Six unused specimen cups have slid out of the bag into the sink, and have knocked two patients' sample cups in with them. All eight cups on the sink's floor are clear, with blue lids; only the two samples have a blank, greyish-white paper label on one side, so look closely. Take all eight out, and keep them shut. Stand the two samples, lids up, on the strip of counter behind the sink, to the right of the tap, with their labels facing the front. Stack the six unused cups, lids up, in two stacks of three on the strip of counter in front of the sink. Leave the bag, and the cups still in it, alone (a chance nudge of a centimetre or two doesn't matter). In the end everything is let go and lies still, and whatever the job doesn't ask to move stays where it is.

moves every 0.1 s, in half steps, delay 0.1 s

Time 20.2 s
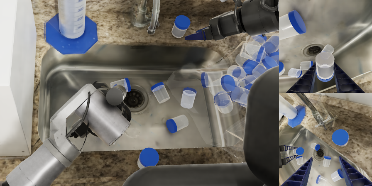C562 R564678386436573524569541559065e639621316 L517712351517584551430474566040e463663264

R445516421438558503500 L547432470523532485490e474492455
R443518423440556499500 L537446474517524489490e488496465
R440516419442556497500e480512507 L519470489508510494490
R442514419446558498500e478516507 L504488498
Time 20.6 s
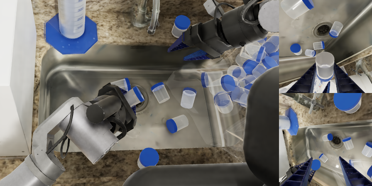C562 R553682371444582514582557498065e637620317 L527700345536574556443470576040e456660256

R442510419450558498500
R446512419452556494500 L502496502
R451510428460548492500
R459510438468540493500
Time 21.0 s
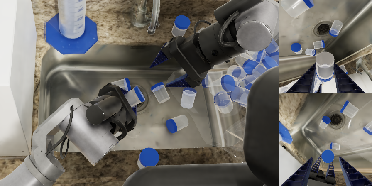C562 R541684355451587506569543442065e633622319 L527699345537574556443470576040e456660255

R468514457478528495500
R473518469486518495500
R487512485494508498500
R496504494
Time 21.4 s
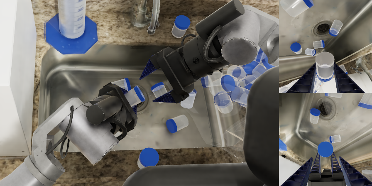C562 R535687347455589502557531424065e629623320 L527699345537574557443470576040e456660255

hold
hold
R496516504
R490530510498500502500
R484542505
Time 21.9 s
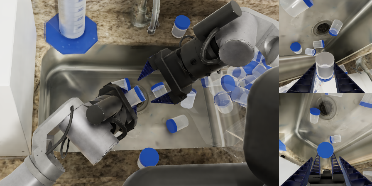C562 R534689347454589502557531424065e627624320 L527699345537574557443470576040e456660255

R482542503
R486532499500500500493
R492518500500500500493
R496510500500500500470
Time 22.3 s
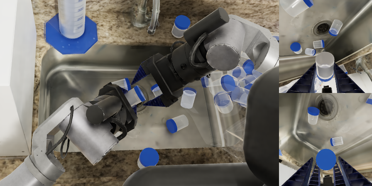C562 R531695348454589501557531423061e624628320 L527699345537574557443470576040e456660255

R498506500500500500473
R500504500500500500485
R500504500500500500488
R500504500500500500488 L500500498500500500525
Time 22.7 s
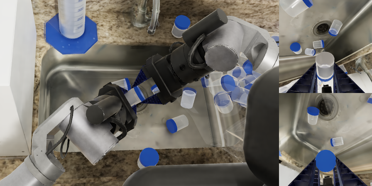C562 R531696348454589501557531423045e624628320 L527699345536574557443470576040e456660255

R500502500500500500488 L500500498500500500525
L494490490500500500517
L487478481
R513490513508494498490 L477462469
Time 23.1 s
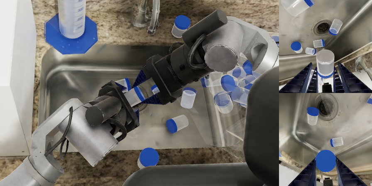C562 R531697348454589501556530423045e624628320 L526697344537574557443470576063e455660255

R529482525516488497490 L474452461
R556476555528476491490 L515494483500510498500
R571472571539466488490 L556542507500520496500
R584468588545462484490 L579578514494526492500e541526530
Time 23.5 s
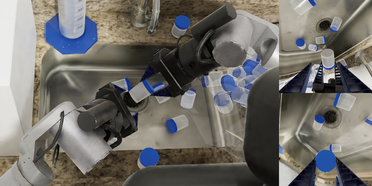C562 R538694355457590509568539438045e627625320 L527693339541573555447470579063e453658253

R588468588547458480490e536474494 L587588514489528487500e546526540
R590466588547460478490e534476492 L584594504469518481500
R592464586545460476490 L580594496451512480500
R592464586543458472490 L568580495450500490500
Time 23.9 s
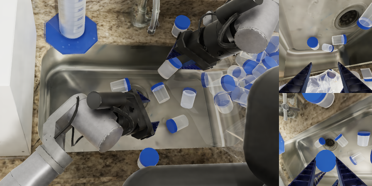C562 R557687373465589528588542479045e634619319 L546710340559573535459490590063e462662263

R590466586543458470490 L554568494452490502500
R584474594543462470490 L544552492468492503500
R576478600543464470490 L530540499484494503500
R556488589537470474490 L510524498492496504500
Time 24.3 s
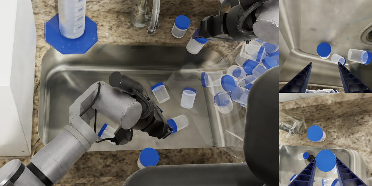C562 R574681392472584547596521520045e639614317 L558722339559579516455516588063e473664274

R544496580531478477490e496514500 L502508498
R526514553521486485490e492524500 L496504500
R511526529510494492490 L496504500
R506518510 L498504500
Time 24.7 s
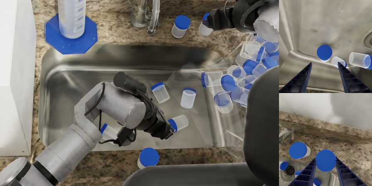C562 R582682406476577559593502537045e639615317 L559724339558580515454517587063e475664275

R502506502
hold
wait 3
R500508500 L512518501
R502518500502500500490 L526534501
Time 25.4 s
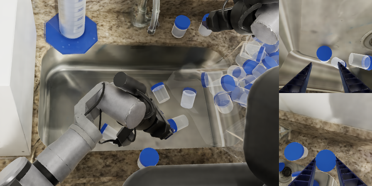C562 R582684407476577559593500537045e638617317 L559725339558580515454517587063e476664276

R502520498 L530542503
R500514496 L528540505500498500500
R498506498500500502522 L516528505500498500496
R500504498500500500522 L510516502
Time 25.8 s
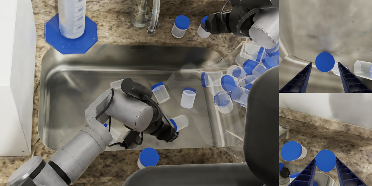C562 R582686407476576560593500537047e638618317 L565733340558580516453517587063e482665277

R502498494500500500515 L504508504500500500471e493492516
R504490492 L504502500500500500472e489490516
R511480484 L498502502500500502484
R511470476 L500502500500500500489
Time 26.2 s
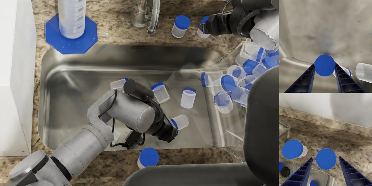C562 R583685406476576560593500538065e640617316 L566734340558580516453517586045e482664279

R511462470 L498492498500500500489
R512460466 L496482498500500500489
R507476480 L492456498504502498490
R502492494 L486438495506502498490e460490498
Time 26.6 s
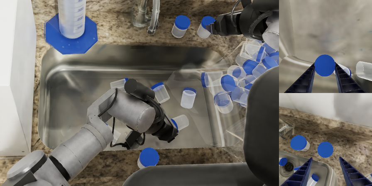C562 R585678401476576560593500538065e645614314 L565731340558580515453517587045e480664279

L482430491506504498490e456488494
L483428487508506496490
L490456496504502496490
L498486500
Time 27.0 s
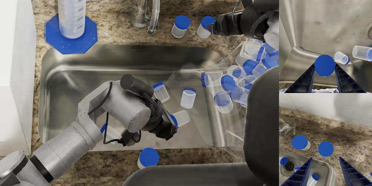C562 R585678400475576560593500538065e645613313 L562719338559579517455514588045e473662277

hold
hold
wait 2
L490462492506504498490
L477428483510508496490
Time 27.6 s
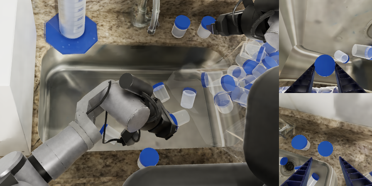C562 R585678400476576560593500537065e645613313 L561717337560578517456514589045e470662277

L467400474518516495490
L467388466524522495490
R487496475477518517490 L478384453538538494490e441474473
R474490451456538534490 L489386443550552494490e445472473
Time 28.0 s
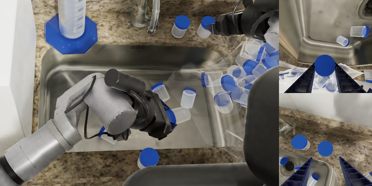C562 R585678399475578558594504535063e645613314 L555696331565573520470501595045e459657274

R458484450444556540494 L501412444562562497490
R452494448434568539500 L512436449572570499490
R446498450435580527500 L514462453574570505490
R446502452437586515500 L512474458576568507490
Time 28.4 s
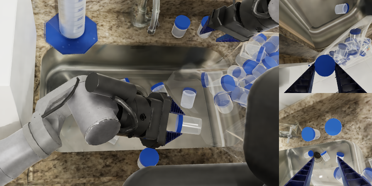C562 R577677386473591532592534481056e638612318 L556679321576563519516455588045e449651271

R436508455450588504500 L510484464574566507490e486484501
R442518459456594494500e413512528 L507490470576564509490e492488504
R442530465468592489500e419522518 L505494474576562511490
R443540471481592487500 L505496474575562513490
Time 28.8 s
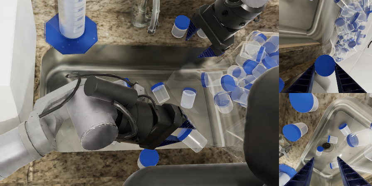C562 R565680377486598511553517417056e622613324 L558676314580558515552421531045e446646272

R453554476493590486500 L505500476577562514490
R463564476501588484500 L503502476577562514490
R471576473507586486500 L503506476575564515490
R477586471513586487500 L503506478577564516490e503492516
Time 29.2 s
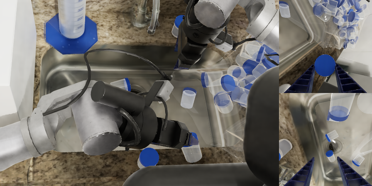C562 R556691373503599511487511402056e609619325 L559676309580559511557430457045e444642276

R485594471519586489500 L503510480575562515490e505498512
R487596469522586491500 L505512478571562515490
R493592472522574493500 L505516480561554513490
R495586476522562495500 L503518484552546510490
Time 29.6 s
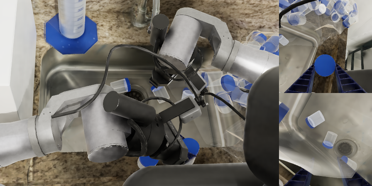C562 R553710368520596518431527433056e600630322 L560678306578562508530475408045e445640280

R503568486518544497500 L501524488536534508490
R502554490510528498500 L500528492524524505490
R504526500506514498500 L498520496512510503490
R500508498 L498508500e500508492
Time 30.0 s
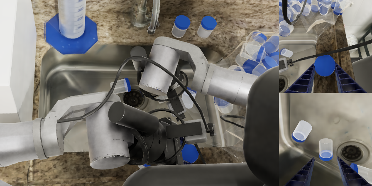C562 R554722365527594521415534459056e593637317 L560682303577564507509500400045e445639281

L498502498
hold
hold
hold
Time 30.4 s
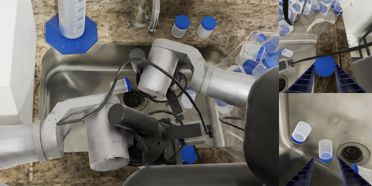C562 R554723365528594522415535460056e592638317 L560683303576564507509500400045e445640280

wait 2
R502518504 L498514500
R508536508 L498524500500500502490
R516546511 L498524500
R518546511 L502514500
R514532507 L502508500500500500523
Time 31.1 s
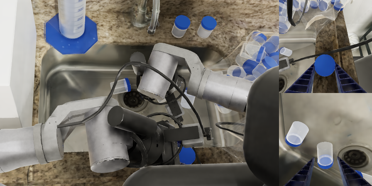C562 R555730367527594522415534460056e590639315 L560686303576565507509501400045e445641279

R508520502 L500504500500500500523
R502510502500502500472 L496498500500500500516
R502504502498502500472 L490494500
R502502502500500500484 L480482499
